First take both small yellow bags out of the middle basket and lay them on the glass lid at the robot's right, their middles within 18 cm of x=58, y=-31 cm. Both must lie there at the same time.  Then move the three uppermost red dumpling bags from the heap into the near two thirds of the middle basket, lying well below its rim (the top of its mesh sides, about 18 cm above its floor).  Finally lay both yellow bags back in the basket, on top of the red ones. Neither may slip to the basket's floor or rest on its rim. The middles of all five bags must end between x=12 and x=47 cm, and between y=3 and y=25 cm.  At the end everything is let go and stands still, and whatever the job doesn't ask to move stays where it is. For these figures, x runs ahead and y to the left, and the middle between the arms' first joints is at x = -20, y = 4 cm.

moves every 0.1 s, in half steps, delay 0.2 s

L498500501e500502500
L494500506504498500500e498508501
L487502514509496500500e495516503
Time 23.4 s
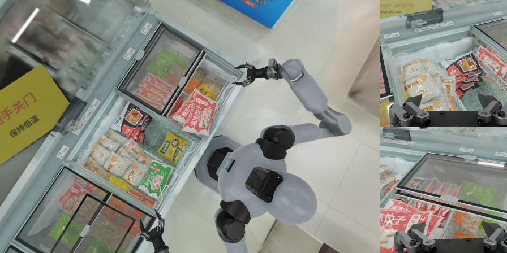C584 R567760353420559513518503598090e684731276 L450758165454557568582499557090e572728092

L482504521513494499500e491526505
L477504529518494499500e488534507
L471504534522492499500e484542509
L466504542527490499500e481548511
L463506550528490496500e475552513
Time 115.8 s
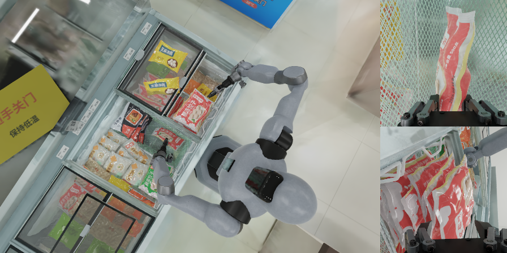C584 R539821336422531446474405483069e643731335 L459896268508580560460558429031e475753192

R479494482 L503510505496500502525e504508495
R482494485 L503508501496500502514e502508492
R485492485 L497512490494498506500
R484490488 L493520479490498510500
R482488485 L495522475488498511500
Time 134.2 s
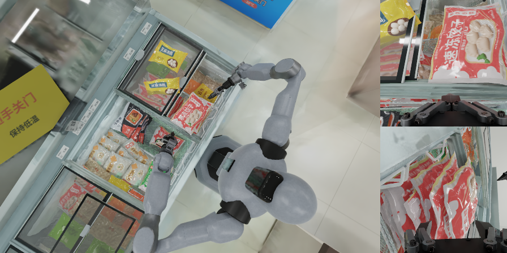C584 R540823334422531446474405482071e632721342 L480804276511582557587520454000e461703153

R504502500 L508518502498496492500
R504502500 L507516501498494492500
R504502500 L507516501496494493500
L508514502497496495500e498494517
L507512505499498494500e498490517
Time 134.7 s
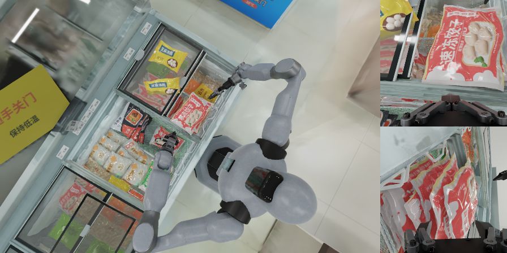C584 R540823334422531446474405483071e632721342 L483808277515582555590512458000e460703157

L504512500497498495500
L502510499
L506510499498498496500
L504510500
L504510500498498496500
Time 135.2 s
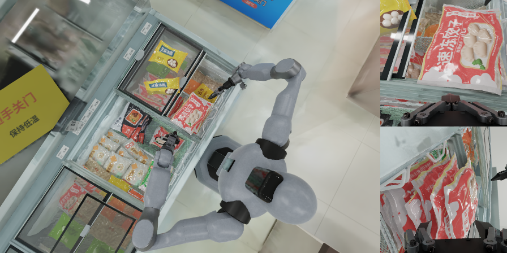C584 R541823334422531446474405483071e632721342 L485810278517582554591507459000e460703160

Re490498503 L504508500500496496500e498490513
Re489498504 L505510502500496496500e499488514
R496496500 L502510499498498496500
R494496501 L503510501498498496500
L504510500497498495500
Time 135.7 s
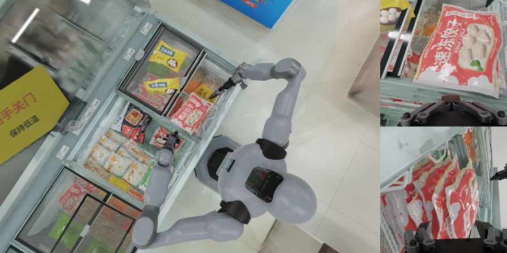C584 R541823334422532446473405482071e631720343 L487812279519582554592504462000e460702162

L509512500497498495500
L504510500498498496500
L504506500
hold
hold
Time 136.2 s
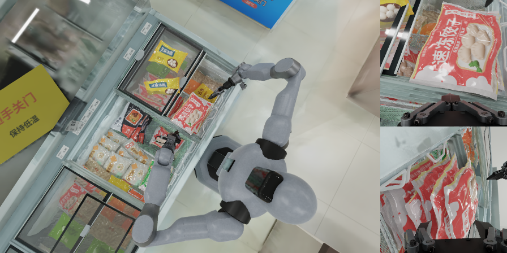C584 R541823334422532446474405483071e631720343 L488814279521582553593500463000e459703164

hold
R497502499 L504514503
R492502498 L506524506
R491502496498500501500 L507530505
R491502496 L506530506
R492504498 L507532505
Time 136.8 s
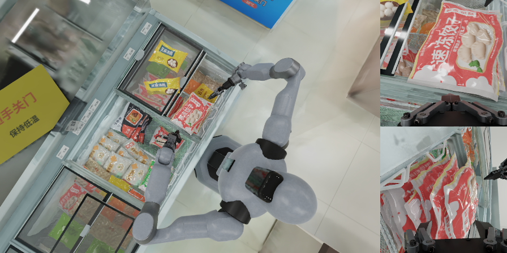C584 R540823334422531446474405483071e630720343 L489816280521582553593500463000e459705165

R492506498 L507532505
R494504497 L505528502
R494502497 L508518510
R494502497 L514512517
R492500493 L519510522
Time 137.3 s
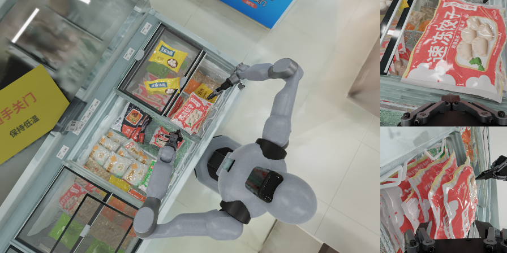C584 R538823333422531446474405483071e629721343 L490823282521582553593500463000e459709169

R492500493 L515508519
R495498496 L519506522
R496498497 L525504521
L529504520
R497500499 L528504517e502498529
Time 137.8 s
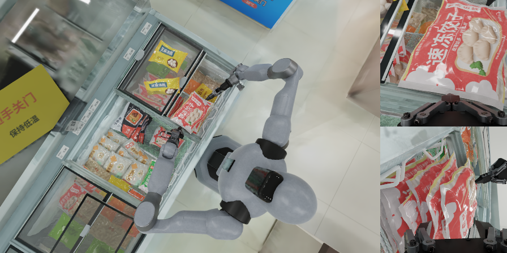C584 R536824332422531446474405484071e629722343 L492824287520582553593501464000e459711175

L527504515e501496527
R497500499 L522504511
L519504510
L519504510
R497500499 L520502512
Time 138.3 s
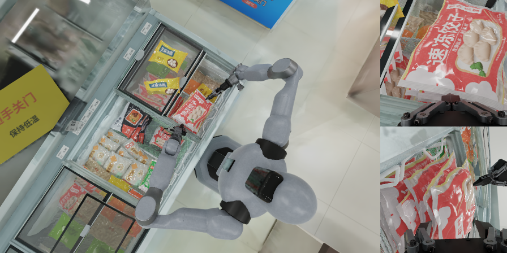C584 R536824332422531446474405483071e629722343 L496824291520582554593501464000e459711180

Re490496503 L521504509
Re490494503 L518504508
L517504506
L517502506e502492517
L517502506e502492520
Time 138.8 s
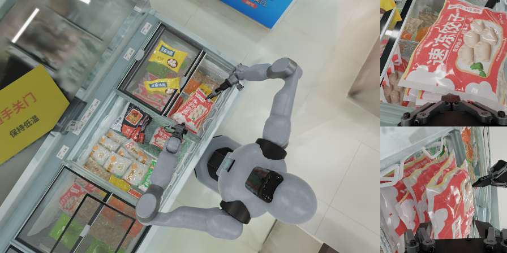C584 R536824332422531446474405483071e628721344 L498824294520582553593501464000e460712183

R499498498 L516502505
L516502505
R497498499 L517502506
L518502508
L520502507
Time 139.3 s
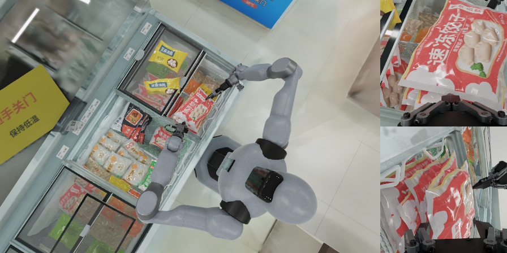C584 R536824332422531446474405483071e628721344 L499824296519582553593501464000e460711185

R497498499 L521502509
L523502508
L522500506
L518500504e501494511
L517500502e501494511
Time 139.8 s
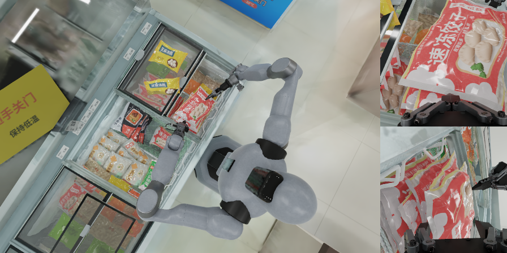C584 R536824332422531446474405483071e628721344 L500825297519583553593501464000e460711187

L516500500
L513500499
L513500499
L514500501
L514500501
L514500501
L506460478501502497540
L501420456502504499540
L474410453506510511540
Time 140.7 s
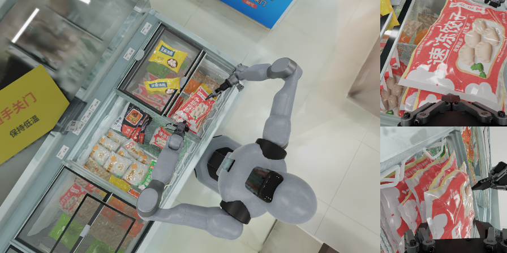C584 R536824332422531446474405483071e627721344 L500825298519582553593501464000e460710188

L462422459509514520540
L450438459510516526535
L446446459509518529523e510428451
L442448461508518532509e515430453
L440446462509520534500
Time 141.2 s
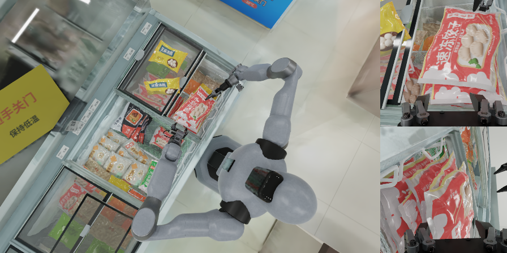C584 R536824331422531446474405483071e627721344 L492805287514581557588517455069e460694172

L440446462510518531500
L439448460508518532500
L440448462508518532500
L441448464510518531500
L440448462510518531500
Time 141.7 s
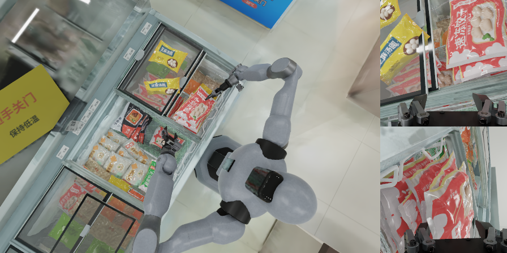C584 R536824331422531446474405483071e627721344 L476791278500578563569546444074e464681158

L441450459508518532500
L440448462508516532500
L440448462510516531500
L451460470508514523500
L463472475504508516500
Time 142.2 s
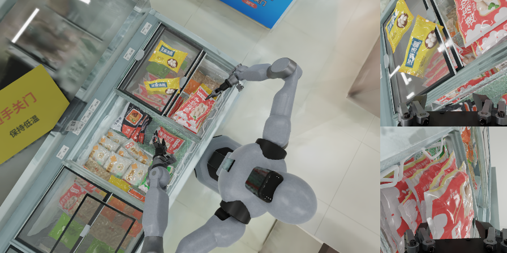C584 R536824331422531446474405483071e627721344 L462779271490571570544566439074e471675143

L478486485503504510500
L492496493
hold
hold
hold
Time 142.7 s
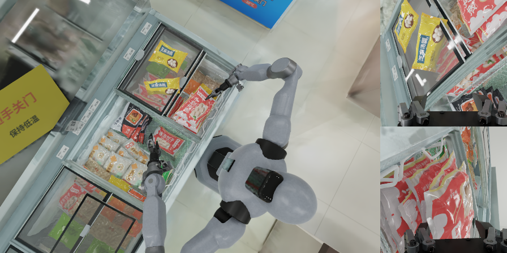C584 R536824332422531446474405483071e628721344 L455773266486566574530574440074e475674134

R500490500501500502490
R501480502
R500474500501500502460
R499474498500500500460
R498474496498500501460
R495474496498500501465
R503472496500498500467
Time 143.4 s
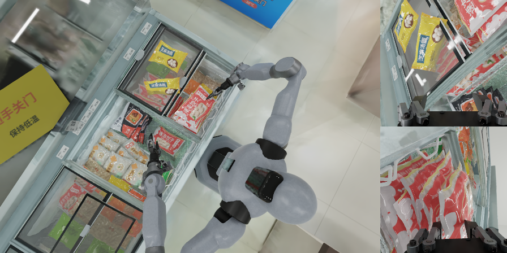C584 R536819332421531447474405483035e631718343 L455773266486566574530574440074e475674134

R504466500500498500468
R510454506500500500469
R516442509500500500470
R517440511500500500472
R514446508500500500474
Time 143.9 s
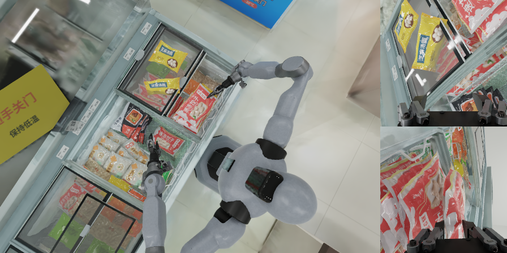C584 R537811332421530446475405484029e636714341 L454773266486566574530574440074e475674134

R496458502500500504474
R492478498500500504474
R493492495
R494490497
R494492497
